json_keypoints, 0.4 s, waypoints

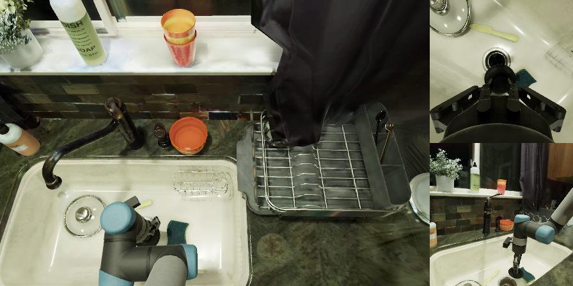R 493 158 -116, 0 0 -100, 55 -84 0, 33. Camera 358 -74 823, 45 1 -89, 1 -100 -1
{"arm": {"points": [492.8, 158.3, 4.3, 478.6, 180.3, -115.7, 507.5, 136.4, -115.7]}}

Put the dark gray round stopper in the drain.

{"arm": {"points": [504.9, 180.6, -22.0, 499.4, 188.9, -142.0, 510.8, 172.5, -142.0]}}
